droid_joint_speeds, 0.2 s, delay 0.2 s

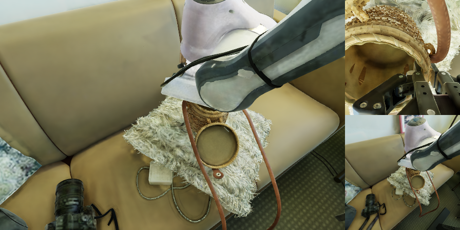R joints 15 54 -7 -93 -17 155 75, 707 86 231, 19 -17 -97, 78 63 4, 15. Camera 389 382 679, 50 -36 -78, -54 -84 4

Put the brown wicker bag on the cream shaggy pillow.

[0.00, 0.05, 0.00, 0.03, 0.00, 0.03, 0.01, 1.00]
